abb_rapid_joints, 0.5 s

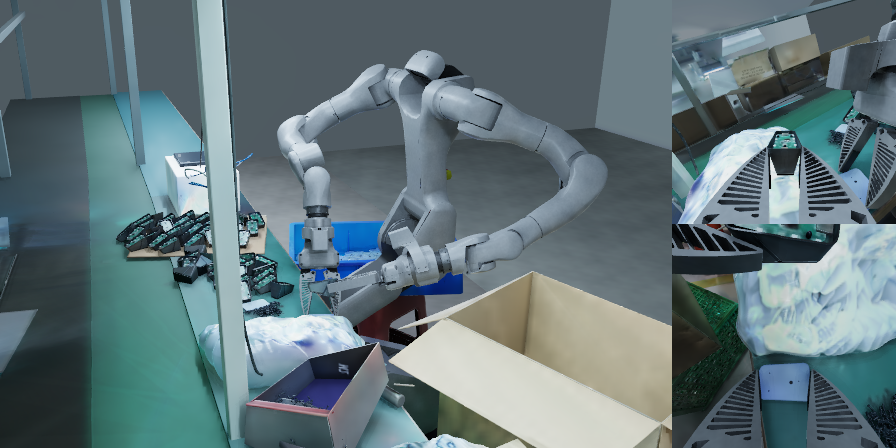R joints -23 -14 -84 -101 81 -62 -21, 382 222 18, 14 48 -87, 96 -27 0, 64. L joints 152 28 -29 -127 -17 -15 -16, 382 321 136, 92 -31 -24, -38 -87 -33, 39. Camera 883 1682 818, -33 -88 -34, -94 35 0
T_ROB_R: MoveAbsJ [-22.6,-13.9,-84.1,-100.7,81.1,-62.3,-21.4], vmax, fine, tool0;
T_ROB_R: g_MoveTo 63.7;
T_ROB_L: MoveAbsJ [152.0,28.4,-29.2,-126.7,-16.6,-15.4,-16.4], vmax, fine, tool0;
T_ROB_L: g_MoveTo 38.8;

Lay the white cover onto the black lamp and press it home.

T_ROB_R: MoveAbsJ [-24.0,-25.2,-77.9,-114.1,87.0,-56.4,-22.7], vmax, fine, tool0;
T_ROB_R: g_MoveTo 53.2;
T_ROB_L: g_MoveTo 0.0;
